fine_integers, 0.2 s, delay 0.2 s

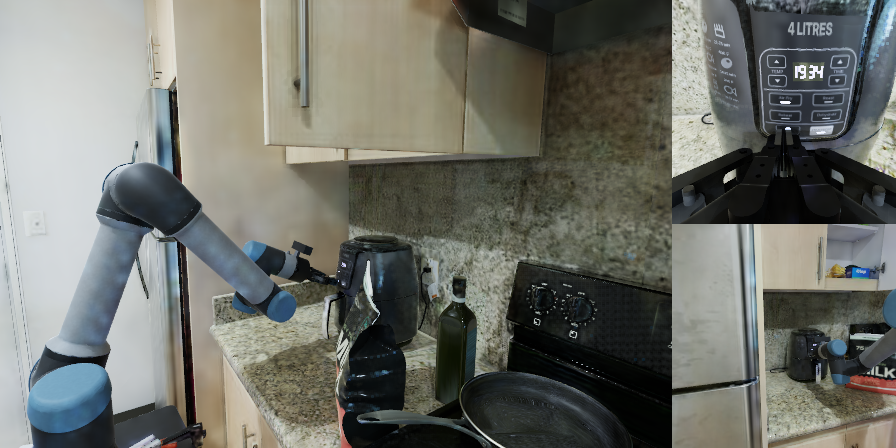R 650 228 206, 91 0 -42, 0 -100 0, 1. Camera 130 -733 544, 48 86 -14, 87 -49 0
65009,22819,20559,-26512,46,-16850,108

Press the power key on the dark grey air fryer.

61310,22729,21265,-26533,26,-16824,4112
